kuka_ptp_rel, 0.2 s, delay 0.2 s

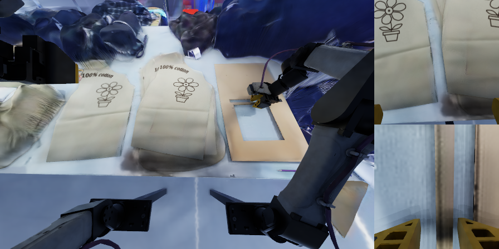R joints -19 143 122 -75 -22 -113, 452 -319 23, 2 38 -92, 100 4 4, 28. L joints 12 76 98 -83 5 11, 274 274 317, 49 2 -87, 0 -100 -2, 93. Camera 105 3 452, 46 2 -89, 2 -100 -1

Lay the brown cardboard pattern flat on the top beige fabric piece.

R: PTP_REL {A1 -0.04, A2 0.24, A3 0.55, A4 -0.29, A5 0.12, A6 0.02}
